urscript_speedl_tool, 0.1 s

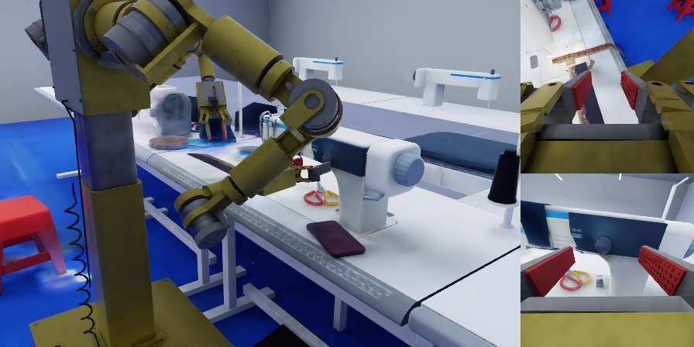R 133 317 1024, 78 -3 62, 61 -12 -78, 83. L -140 345 1414, 18 77 -62, -96 1 -27, 43. Camera 476, 0 32 95, 100 0 0

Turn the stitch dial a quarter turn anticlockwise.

speedl(in_tool([0.011, -0.019, 0.010, -0.18, -0.07, 0.28]), a=5) # right
rq_move(0) # right
speedl(in_tool([0.000, 0.000, 0.000, 0.00, 0.00, 0.00]), a=5) # left
rq_move(123) # left
